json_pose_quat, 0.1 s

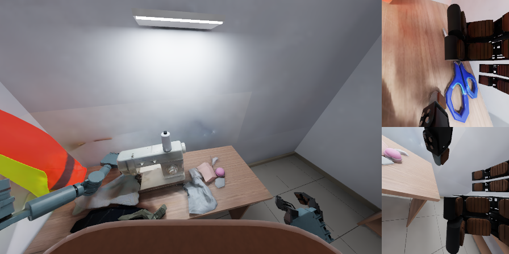R 272 -423 178, 80 0 -60, 2 100 3, 71, tips -75 -65 114, -92 -148 119, -69 -160 116, -14 -82 62, 5 -92 53. L 565 528 20, -12 20 -97, 89 45 -2, 92, tips -75 63 115, -95 167 113, -71 180 110, -12 82 59, 8 92 54. Base. Camera 54 0 711, 84 0 -55, 0 -100 -1
{"right": {"position": [0.272, -0.423, 0.178], "rotation": [0.445, 0.017, 0.895, 0.009], "gripper": 0.071, "thumb": [-0.075, -0.065, 0.114], "index": [-0.092, -0.148, 0.119], "middle": [-0.069, -0.160, 0.116], "ring": [-0.014, -0.082, 0.062], "little": [0.005, -0.092, 0.053]}, "left": {"position": [0.565, 0.528, 0.020], "rotation": [0.104, -0.524, -0.844, -0.053], "gripper": 0.092, "thumb": [-0.075, 0.063, 0.115], "index": [-0.095, 0.167, 0.113], "middle": [-0.071, 0.180, 0.110], "ring": [-0.012, 0.082, 0.059], "little": [0.008, 0.092, 0.054]}, "base": [0.000, 0.000, 0.000]}

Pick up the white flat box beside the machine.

{"right": {"gripper": 0.073, "index": [-0.092, -0.147, 0.119], "middle": [-0.068, -0.160, 0.116]}, "left": {"position": [0.566, 0.528, 0.028], "gripper": 0.102, "thumb": [-0.075, 0.062, 0.115], "index": [-0.097, 0.171, 0.112], "middle": [-0.073, 0.183, 0.109]}}
